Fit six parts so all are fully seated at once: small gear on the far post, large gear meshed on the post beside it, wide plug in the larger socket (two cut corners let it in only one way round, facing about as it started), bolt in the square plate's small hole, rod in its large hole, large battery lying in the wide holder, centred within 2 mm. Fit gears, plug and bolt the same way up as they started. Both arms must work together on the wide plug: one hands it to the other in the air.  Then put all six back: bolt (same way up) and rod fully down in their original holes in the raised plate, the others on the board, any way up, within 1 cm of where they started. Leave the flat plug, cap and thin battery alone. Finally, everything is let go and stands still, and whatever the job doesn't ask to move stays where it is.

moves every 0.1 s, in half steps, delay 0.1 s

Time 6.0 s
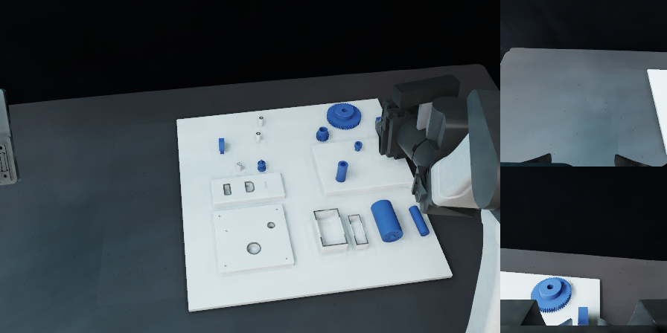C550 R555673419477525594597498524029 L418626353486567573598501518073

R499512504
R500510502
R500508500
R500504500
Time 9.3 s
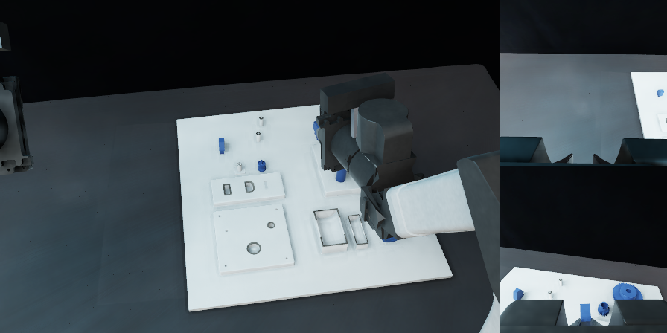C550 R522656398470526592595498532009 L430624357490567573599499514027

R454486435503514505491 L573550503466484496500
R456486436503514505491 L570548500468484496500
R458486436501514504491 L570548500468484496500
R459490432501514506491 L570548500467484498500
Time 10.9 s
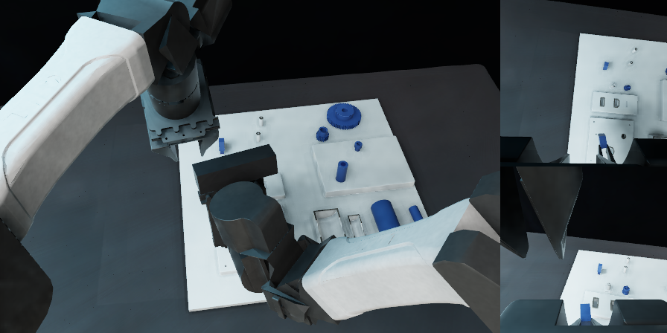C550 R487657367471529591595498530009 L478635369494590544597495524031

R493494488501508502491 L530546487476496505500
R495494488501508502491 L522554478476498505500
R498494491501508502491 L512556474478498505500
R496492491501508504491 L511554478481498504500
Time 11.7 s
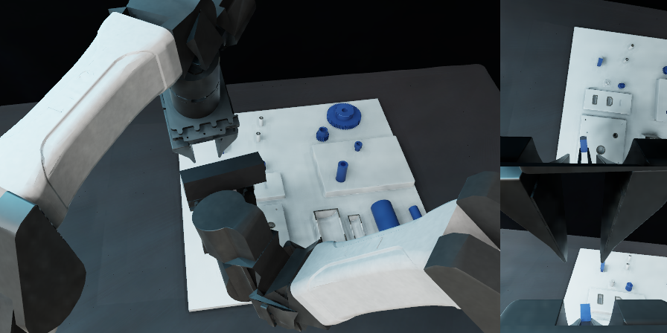C550 R484657365472529592595497530009 L483638369493591541597495526031

R497488495503506505491 L506562483483500504500
R499488496503506505491 L509552488487500503500
R499488496503506505491 L509552488487500503500
R500490498501506504491 L509548488487500503500
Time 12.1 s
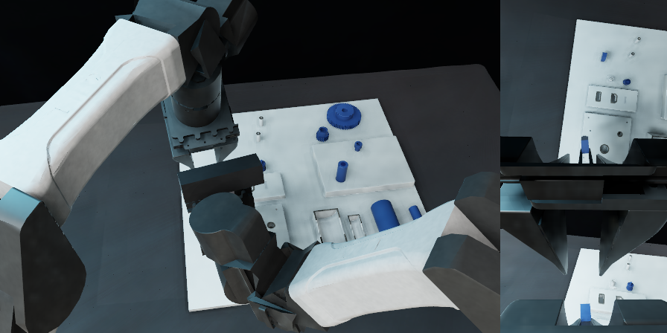C550 R483657364472529592595498530009 L482641368492592538597498526031

R500490498501506504491 L509542490489500502500
R502490499503506505491 L509542490489500502500
R502490499503506503491 L507540487489500502500
R502492499 L507536487489500502500
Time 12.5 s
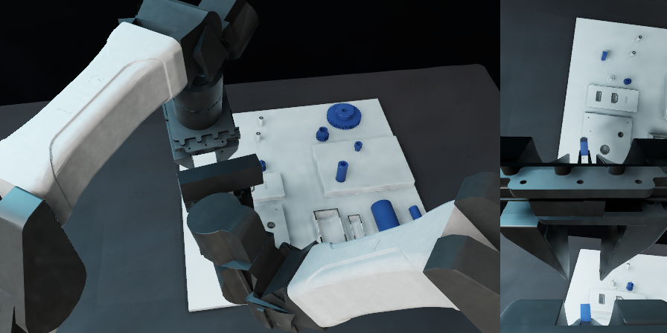C550 R483657364474529592596498528009 L482642368492592538597498526031

R502494500 L507534487489500502500
R500494500 L507528489491500502500
R498496500 L506524493492500500500
R498496500 L503520497494500501500
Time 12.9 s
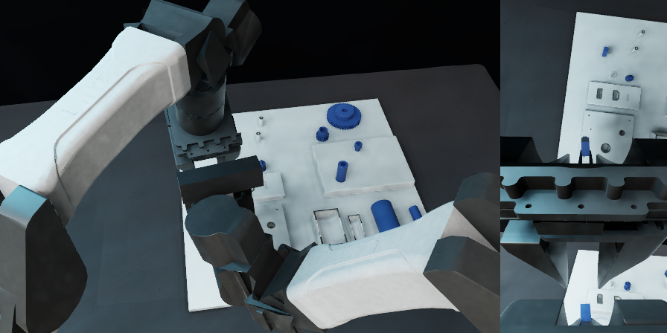C550 R484656364475528593596498526009 L483644367492593536597499526031

R498496500 L500516498
R498496501 L498510500
R498496501
R498496501
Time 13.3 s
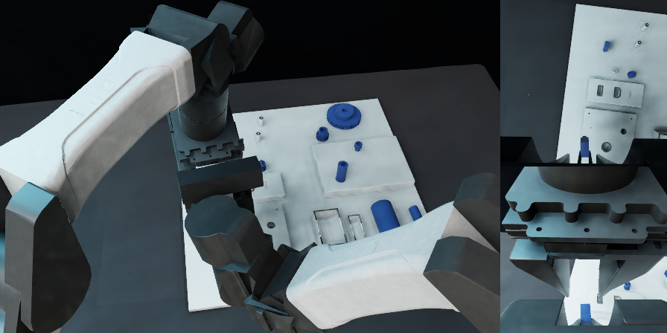C550 R484656364475528593596498526009 L483647366491594534597500526031

R498496500
R498496500
R498496501
R498496501 L500512502500498498500
R498496500 L501524502
L502534500501496496500
L503526503503494495500
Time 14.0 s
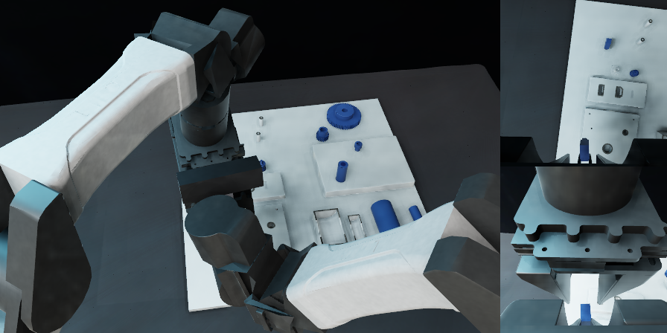C550 R484656364475528593596498526009 L483650366491594532597501526031

L504512507508494494500
L505498512510496492500
L503492511510498492500
L502490511510498494500
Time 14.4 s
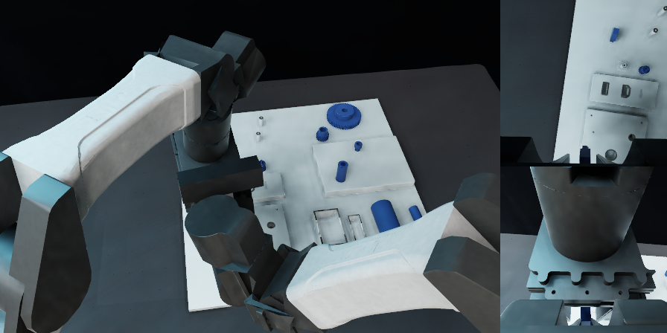C550 R484656364475528593596498526009 L483657365490595530596501528031

L500482508510498494500
L500480508510498494500
L498482508509498496500
L497480505507498496500
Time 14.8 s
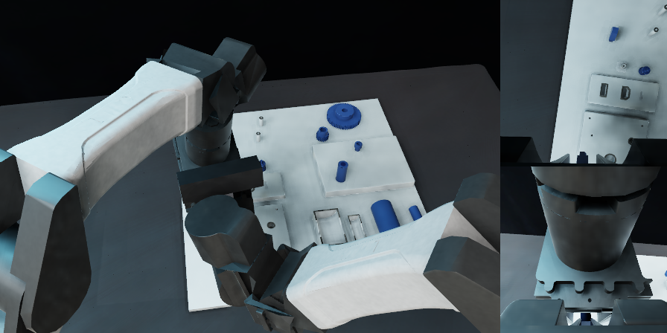C550 R484656364475528593596498526009 L484659366491595531596500528031

L497478505507498496500
L497476505507498496500
L497476503507498496500
L495474503507498498500
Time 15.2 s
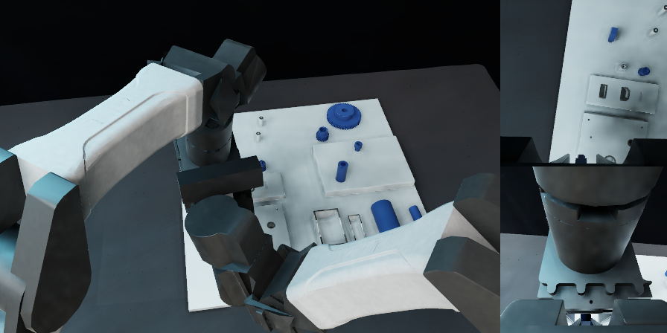C550 R484656364475528593596498526009 L484660366491595531596500528031

L495474503507498498500
L495474503507498498500
L495474503507498498500
L495476503505498497500
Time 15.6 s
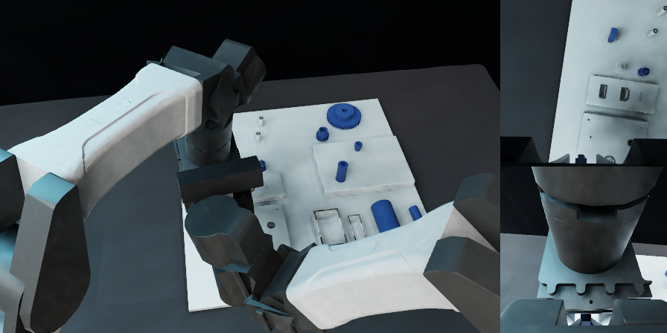C550 R484656364475528593596498526009 L484659366492594532596499528031

L498486501
hold
hold
hold
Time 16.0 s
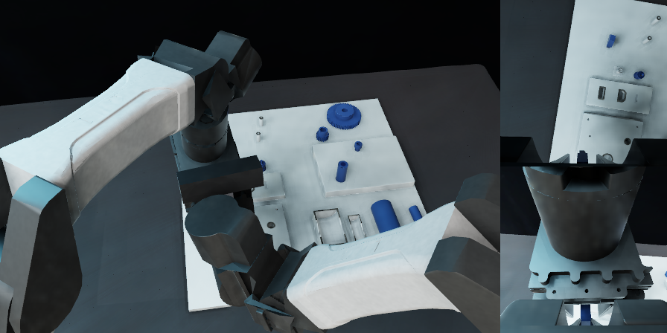C550 R484656364475527593596499526009 L484656367493594534596497529031

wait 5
L500502500503500503500
L502502500507500504500
L502500499514500503500
L500496500517500506500
L501486502521500505500
L507478512524500504500
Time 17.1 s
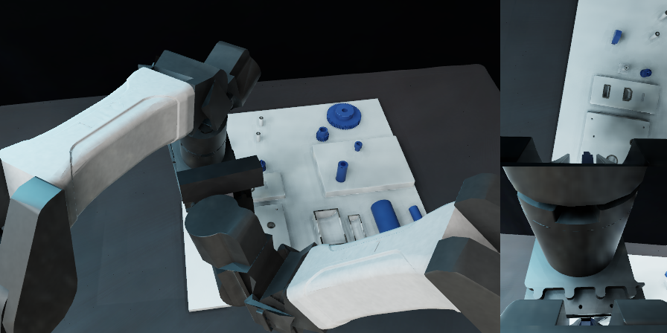C550 R484656364475527593596499526009 L483659365491593535596498529031

L505480512522500503500
L501484513517500504500
L500490508513500505500
L501490506511500505500
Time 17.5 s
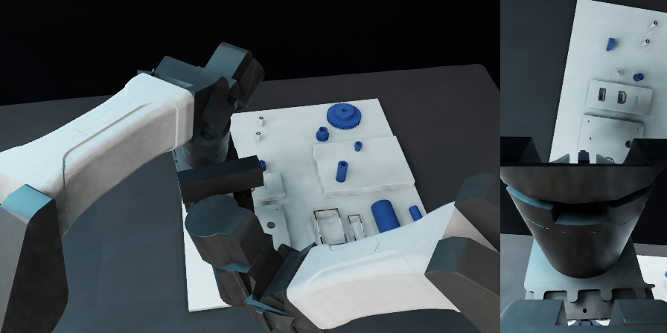C550 R484656364475527593596499526009 L484657366491591541596496529031

L501490504509500504500
L501490502508500502500
L500492502506500501500
L498496501
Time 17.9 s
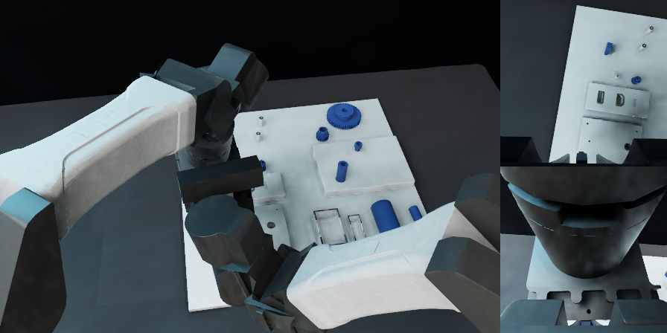C550 R484656364475527593596499526009 L484656367490589544596497528031

hold
hold
L500504498
L500504498
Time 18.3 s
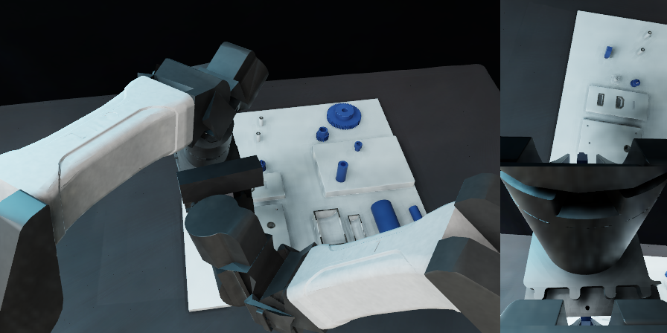C550 R484656364475527593596499526009 L484656367489588546596497529031

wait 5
L500502498498500500469
L500502498498500500469
L500502498498500500483
L500502498498500500490
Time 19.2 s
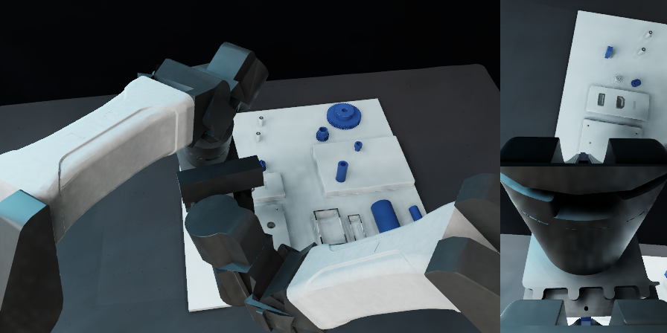C550 R484656364475527593597498526009 L483656367489588546596497529010

L500502498498500500490
L500502498498500500490
R500502500500500500521
R500500500500500500521
R500500500500500500520
hold
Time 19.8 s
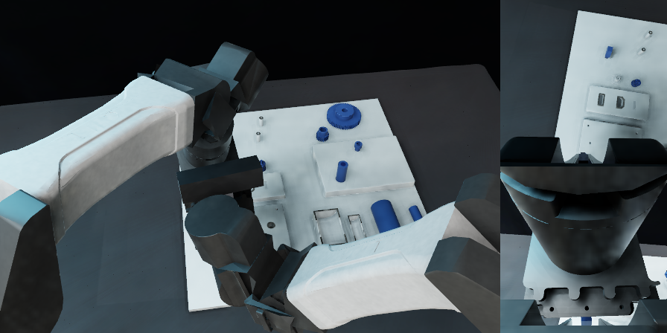C550 R484656364475527593596498526031 L483656367489588546596497529010

hold
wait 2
R507496479
R513490456
R535482441490498498500
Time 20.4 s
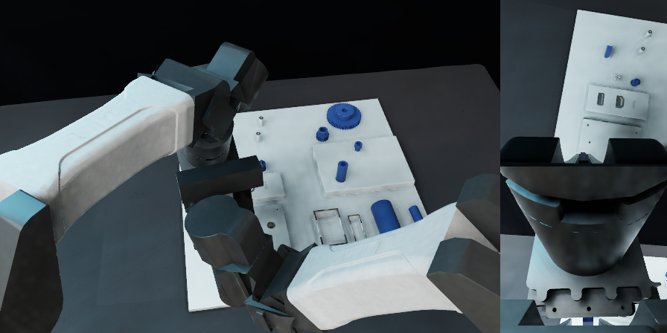C550 R483654363474526593596500528031 L484656367490589545596497529010

R563490435482500489500
R568510457481506485500
R581526480471502476500
R593542498461498466500
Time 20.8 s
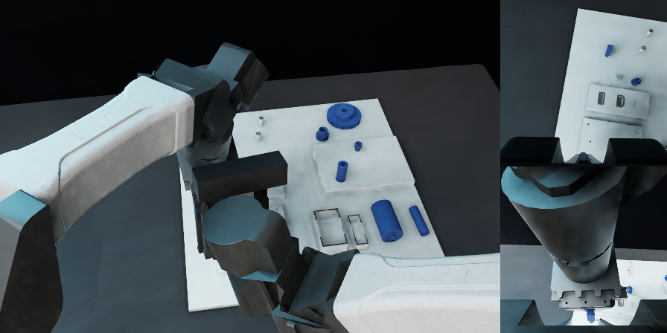C550 R486644355469526591595506531031 L483656367489589545596497529010

R584542502460496468500
R578518502459492474500 L508504516499504496490
R568504498456486477500 L517508533496506491490
R555506493460486478500 L518508535496508491490
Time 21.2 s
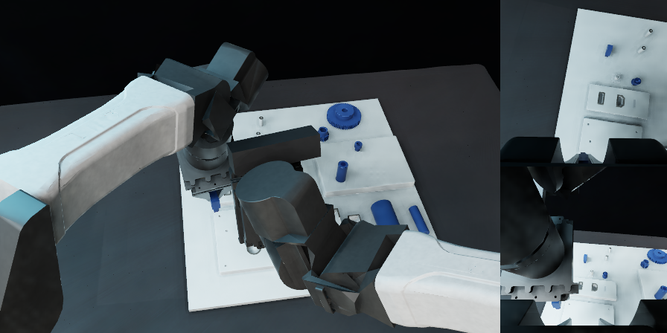C550 R500644357472544585595501530031 L485655368491589545596495528010

R563504495458486478500 L522518553494512484490
R566510489455480475500 L521524565490516481490
R559514485458480478500 L521522565490516481490
R568510490456482477500 L525526566488518481490
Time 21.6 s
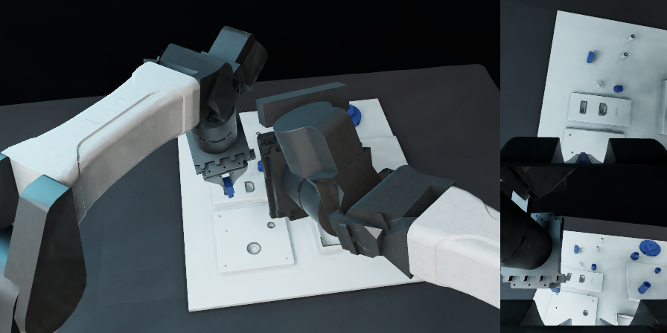C550 R509640360474556578595501531031 L489657375500590543596488525010

R564510482454478477500 L531528559486522480490
R555512484456480479500 L529528552488522483490
R551516486460482480500 L521538542493516488490
R538526478462482480500 L512542528494512492490
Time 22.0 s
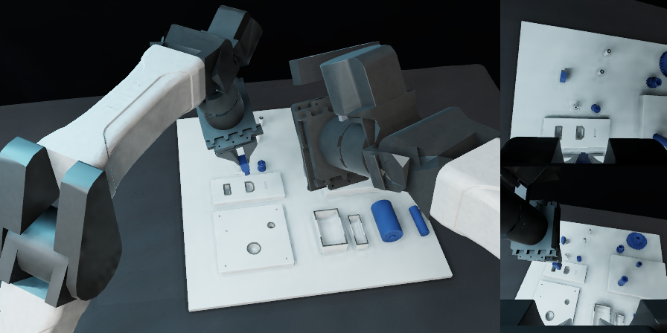C550 R519636363474569568594500535031 L495660387514591540596477518010

R534528477465484483500 L510540525497510495490
R525524481472488487500 L507532524500508498490
R516522483478492490500 L499530520
R510520486483494492500 L496530517500504500490
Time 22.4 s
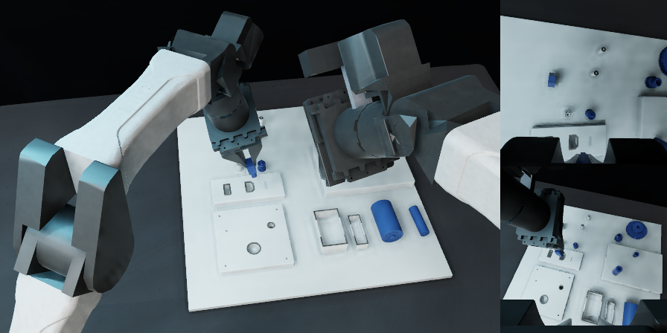C550 R523636362475576560592500539031 L497664389517591537596475516010

R507518489485496492500 L495530519
R508516494489496493500 L496534517
R507514496489498495500 L494536517501502502490
R505514497491498496500 L493528519
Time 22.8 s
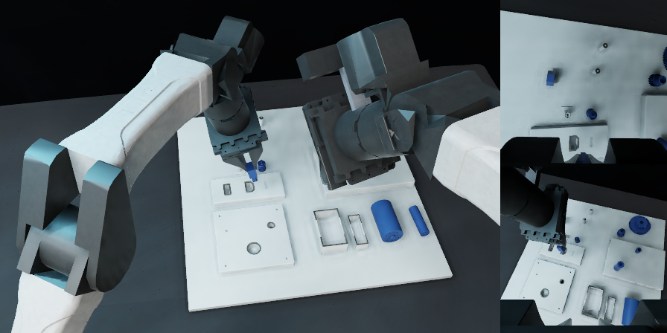C550 R523638360475578557591500541031 L497666388518592536596475516010

R505508497495500497500 L491532512500502502490
R502504499 L488536507497502503490
L489538510
L489538510
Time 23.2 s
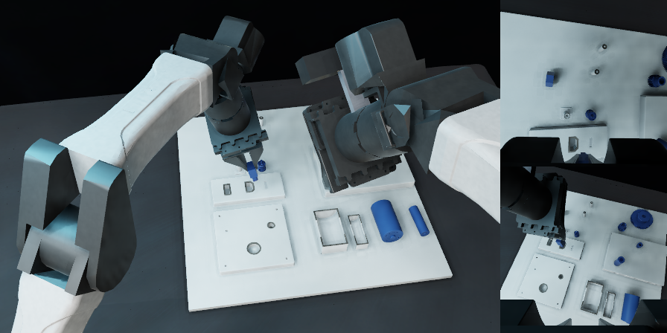C550 R524639360476581554591500542031 L497666389518592536596475516010

L487538509
L489534510
L489530510
L489530510
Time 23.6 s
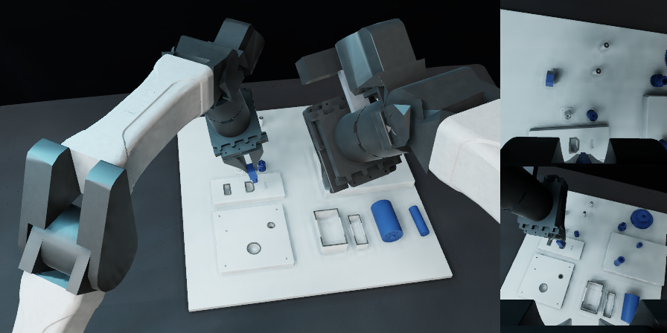C550 R524639360476581554591500542031 L497667389517592535596476516010

L489530510
L490528508
L493522504
L498512501
hold
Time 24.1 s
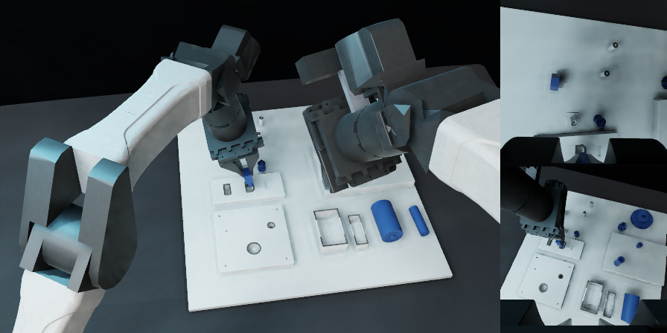C550 R524639360476581554591500542031 L495671389516593534596477516010

L503496503
L504496501
L502496499
L502496499
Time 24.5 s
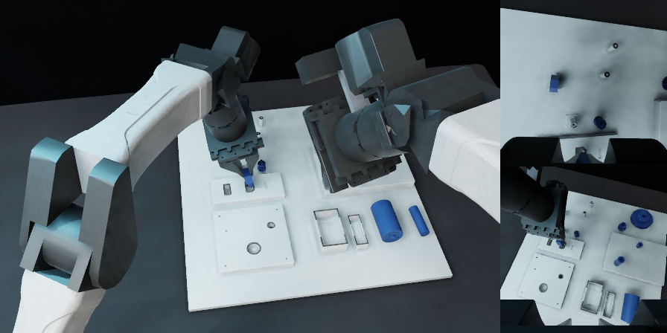C550 R524639360476581554591500542031 L495671390517592535596477516010

L502496499
L502496499
L502496499
L502496499
L502496499
L500502498
L499506498
L499510498498500500490
L499510498
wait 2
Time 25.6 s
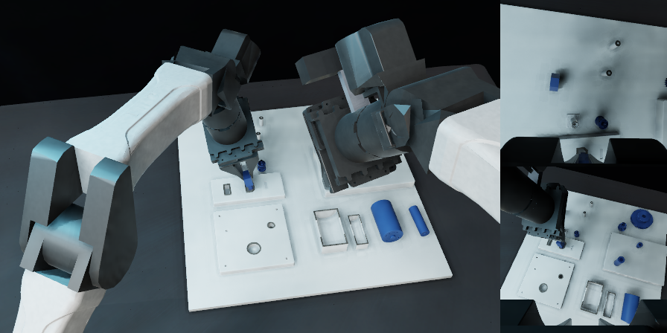C550 R524639360476581554591500542031 L495672389517593534596477516010

hold
hold
hold
hold
hold
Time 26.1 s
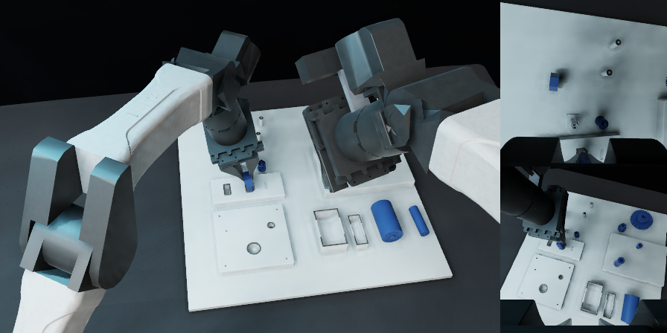C550 R524639360476581554591500542031 L496673389517593534596477516010

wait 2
L494498507502498500490
L489496512502496500490
L489496510
L487496511
L487496513502496500490
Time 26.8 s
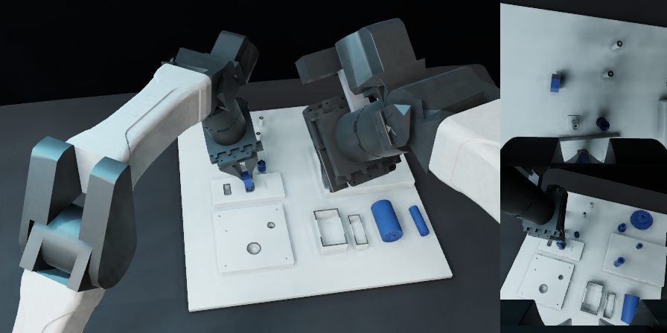C550 R524639360476581554591500542031 L495673390517593534596477516010

L489498512
L489498512
L494500509
L499502506
L501506502502500500490
L504508501
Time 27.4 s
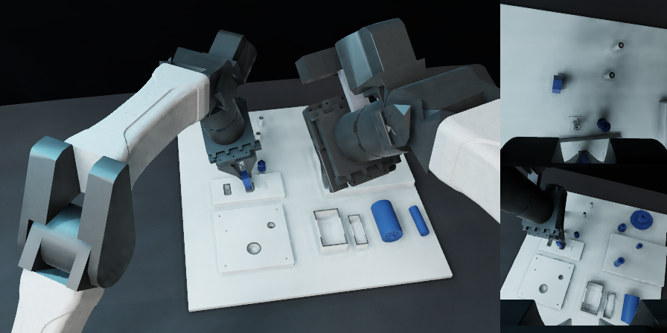C550 R524639360476581554591500542031 L495673390517592534596476516010

L504506501
hold
hold
hold
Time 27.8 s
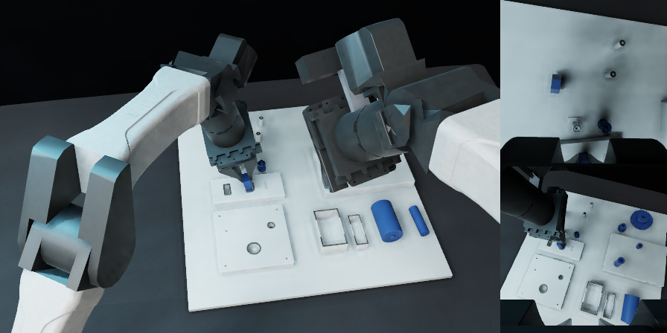C550 R524639360476581554591500542031 L495674390518592534596476516010

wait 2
L500496502
L498496501
L497496503
L497498503
L498496501
L498496501
L497496503
L500496502502500507490
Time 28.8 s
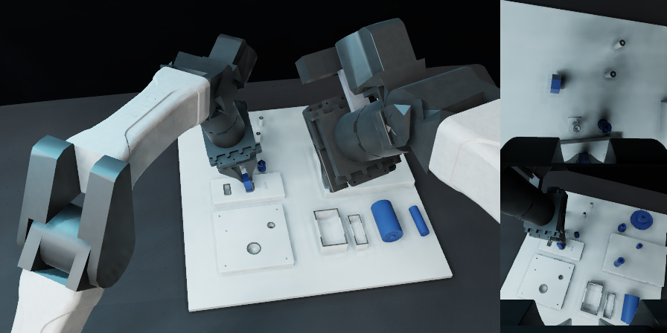C550 R524639360476581554591500542031 L495674390518592534596476516010

L500496502504498509490
L500496502510498519490
L500496502513498524490
L500494502517498531490
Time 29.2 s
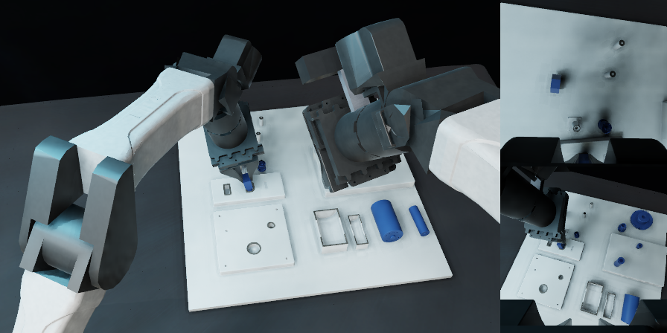C550 R524639360476581554591500542031 L495674390514592536597480516010

L502494500519500533490
L502494500517500531490
L500494500514500526490
L500496502510500517490
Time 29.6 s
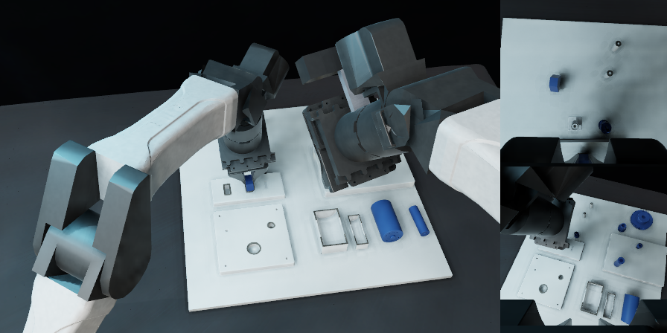C550 R524639360476581554591500542031 L496675389498590544599495515010

L500502502506502510490
hold
hold
hold
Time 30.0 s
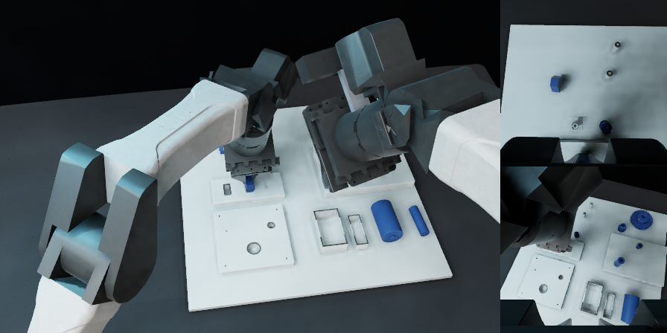C550 R524639360476581554591500542031 L496675389493588546599500515010

hold
L501498502500502500520
L500498502500500500520
L500498502500500500519
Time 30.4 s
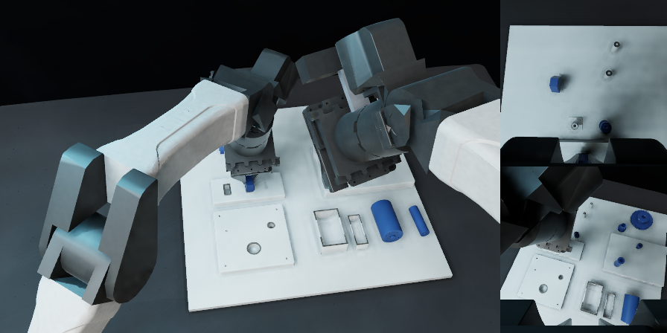C550 R524639360476581554591500542031 L496675390493588547599500514020

hold
L501500494
L501500494
L502470490500500498500
L504442484503500495500
L504426483505500495500
L494404466505502495500
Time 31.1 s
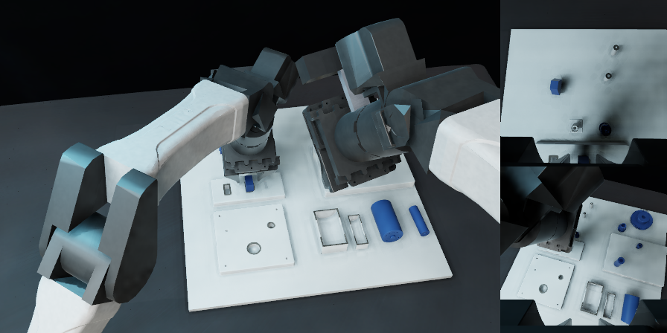C550 R524639360476581554591500542031 L496674390493587548599500514030

L485392451505502495500
L487412454
L471432450502506499500
L454456444502508500500
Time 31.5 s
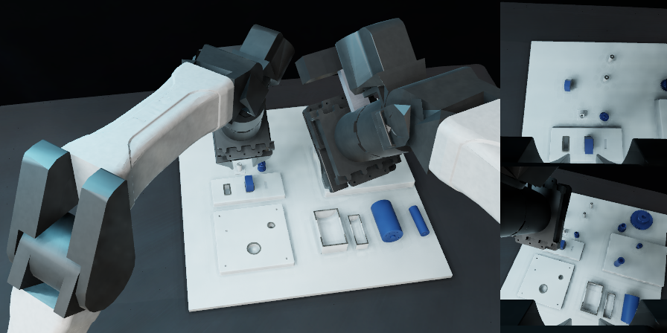C550 R524639360476581554591500542031 L494661387495585552599497514030

L441470436500510502500
R501506515 L442458449507510498500
R503512532500504500500 L442444466514510493500
R504518544 L442440469514510491500
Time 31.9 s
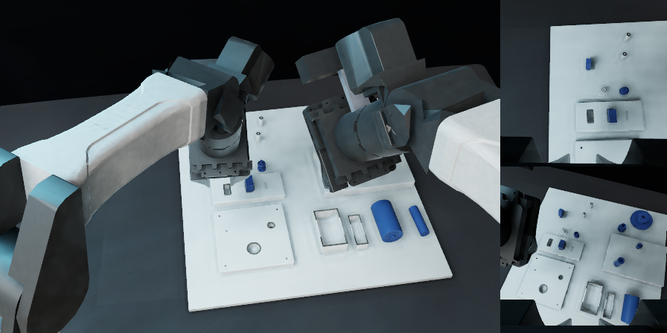C550 R524639360476580554591500541031 L484659375493587549600502510030

R504530567500506500500 L444442468514512491500
R503534583500506500500 L445450464513514491500
R502532595502506500500 L446458460510514492500
R498524602506506501500 L444460458510514494500
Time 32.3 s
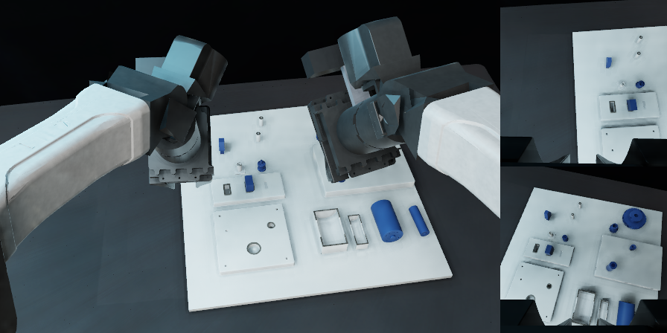C550 R527645368480582554593499536031 L473651368495584554600501507030

R495518608509504504500 L446460458510514494500
R495518608509504504500 L447460456510516494500
R495510581509502504500 L466468471508514494500
R495514579507502504500 L466478471505514495500
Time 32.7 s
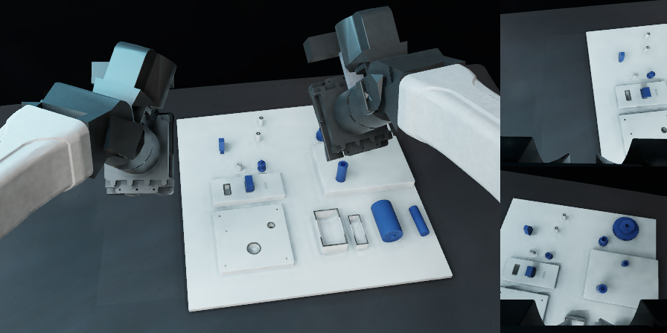C550 R528650381483581555595499531031 L462646361498582558600501503030

R494518583505502503500 L463488466501514496500
R496526600505504503500 L450496453497514497500
R498522578 L463494464499512496500
R499524574503504503500 L464484461501512496500
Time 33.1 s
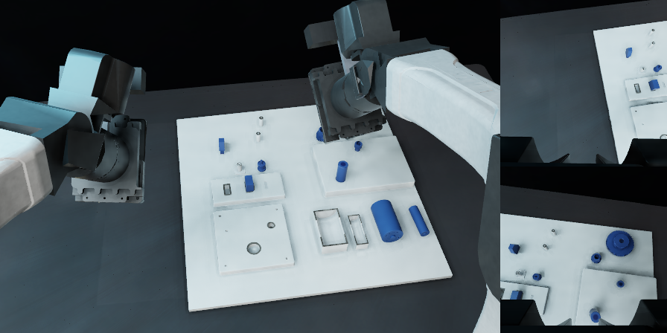C550 R528653392485580557596499527031 L454644357499581559600502499030

R497524580503504503500 L464480454501514496500
R497528598505506503500 L452474445501514494500
R501526574 L463480456499512496500
R501534562 L473488457497512497500
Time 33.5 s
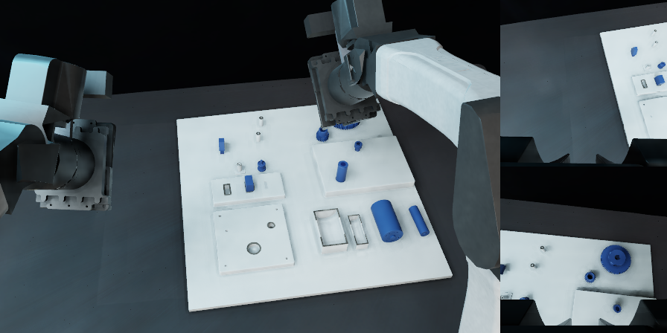C550 R529657403486579559597499525031 L446640353501578562600501496030

R498536553500504500500 L483498459495514497500
R494538558 L482504455493512496500
R497536549 L483502459493510496500
R497536536 L495502468493508496500
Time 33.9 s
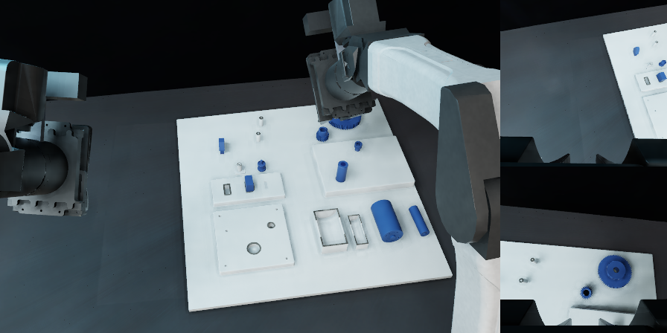C550 R529661410486579559597499524031 L442637350503577564600502493030

R498532533 L504508474491508496500
R499532531503502503500 L506512477491506496500
R497528528 L505510479491506494500
R499530522 L505510479493504494500
